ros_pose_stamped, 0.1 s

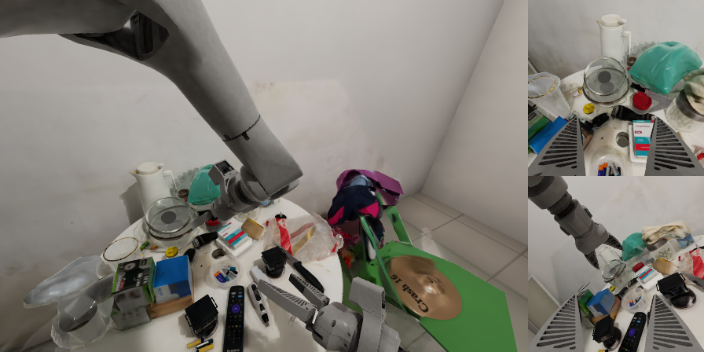R 347 -10 183, 67 73 -13, 53 -59 -61, 119. L 548 185 216, 47 53 -70, 75 -67 0, 119. Base. Camera 42 23 642, 87 0 -50, 0 -100 -1
right_pose: {position: {x: 0.3474, y: -0.0097, z: 0.1830}, orientation: {x: -0.748, y: -0.067, z: -0.486, w: 0.448}}
right_gripper: {position: 0.1190}
left_pose: {position: {x: 0.5476, y: 0.1845, z: 0.2155}, orientation: {x: -0.842, y: -0.376, z: -0.351, w: 0.158}}
left_gripper: {position: 0.1189}
base: {forward: 0.0000, left: 0.0000, turn_left: 0.000}

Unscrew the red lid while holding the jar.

right_pose: {position: {x: 0.3472, y: -0.0095, z: 0.1828}, orientation: {x: -0.748, y: -0.067, z: -0.485, w: 0.448}}
right_gripper: {position: 0.1189}
base: {forward: 0.0100, left: -0.0013, turn_left: -0.009}
